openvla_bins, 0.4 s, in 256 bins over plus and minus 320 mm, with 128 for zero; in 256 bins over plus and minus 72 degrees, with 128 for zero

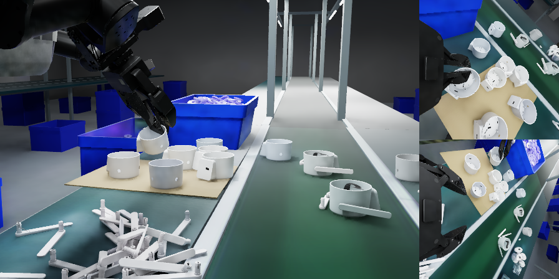R -101 -31 909, 44 71 56, 64 18 -74, 92. L -144 -26 1369, 52 85 2, -71 45 -54, 7. Camera 319, 0 -98 -18

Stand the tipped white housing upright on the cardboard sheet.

128 128 128 128 128 128 254 124 133 122 114 126 132 0
